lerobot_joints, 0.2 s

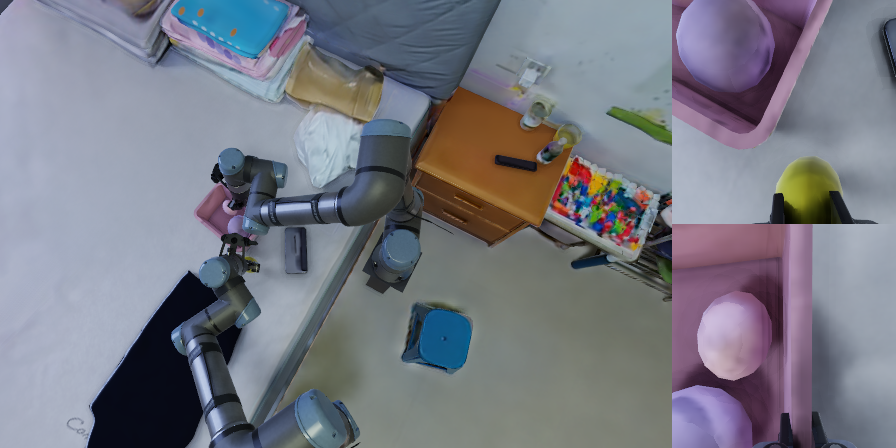R joints -70 -105 -111 -50 95 30, 545 -259 79, 1 10 -100, -17 -98 -10, 12. L joints -117 -102 -112 -45 80 42, 425 -75 122, 10 -24 -97, -94 -34 -1, 28. Camera 46 -6 1445, 13 -24 -96, -88 -48 0
{"right_j1.pos": -70.3, "right_j2.pos": -105.4, "right_j3.pos": -111.4, "right_j4.pos": -50.4, "right_j5.pos": 95.3, "right_j6.pos": 29.5, "right_grip.pos": 14, "left_j1.pos": -116.7, "left_j2.pos": -102.3, "left_j3.pos": -111.7, "left_j4.pos": -44.8, "left_j5.pos": 80.1, "left_j6.pos": 42.2, "left_grip.pos": 32}

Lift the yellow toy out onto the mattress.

{"right_j1.pos": -70.3, "right_j2.pos": -105.4, "right_j3.pos": -111.4, "right_j4.pos": -50.4, "right_j5.pos": 95.3, "right_j6.pos": 29.5, "right_grip.pos": 42, "left_j1.pos": -116.6, "left_j2.pos": -103.0, "left_j3.pos": -111.9, "left_j4.pos": -44.4, "left_j5.pos": 79.9, "left_j6.pos": 42.2, "left_grip.pos": 66}
